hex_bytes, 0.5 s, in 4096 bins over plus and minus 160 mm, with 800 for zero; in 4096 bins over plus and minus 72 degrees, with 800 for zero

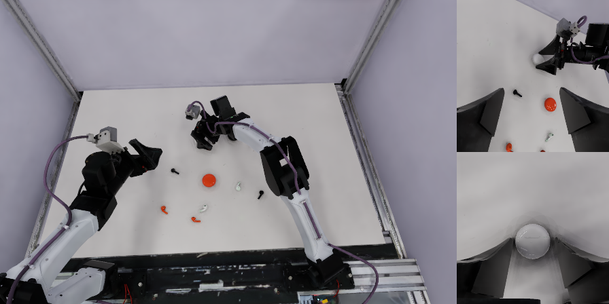R -102 899 584, -73 64 22, 29 0 96, 66. L -248 737 423, 25 32 92, 85 -52 -5, 84. Camera 918, 0 86 50, 100 0 0

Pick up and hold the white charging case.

7FA7FE8017F080380AD59800800800800800800000
